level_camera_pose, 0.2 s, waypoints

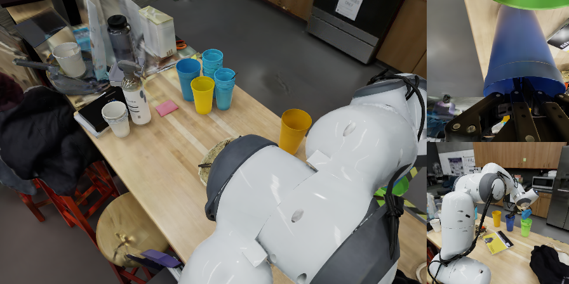R 351 681 530, -39 78 49, -78 0 -62, 11. Camera 821, 0 78 63, 100 0 0
R588670382461578549422500438011

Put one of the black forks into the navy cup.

R588670382461578549422500438003
